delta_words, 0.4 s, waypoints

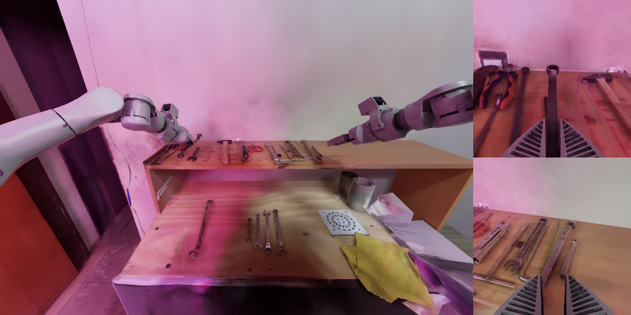R 383 235 650, -21 55 81, 97 1 25, 27. L -215 260 740, 14 55 82, 99 -9 -10, 14. Base. Camera 611, 0 41 91, 100 1 0

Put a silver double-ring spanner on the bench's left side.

R right 0 open 1 L right 70 up 4 near 136 tipnear 4 cw 22 tipright 11 close 14 B500500500
